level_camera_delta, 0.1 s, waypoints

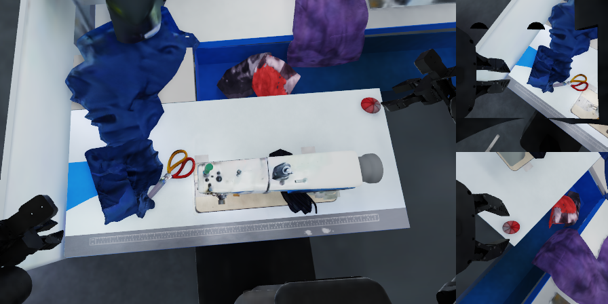R 574 845 379, -26 94 22, 65 0 76, 69. L -442 699 -56, -12 99 6, 61 12 -78, 21. Camera 948, 1 98 21, 100 -1 0

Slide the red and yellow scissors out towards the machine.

R499501500500500500501 L512513513500499499499
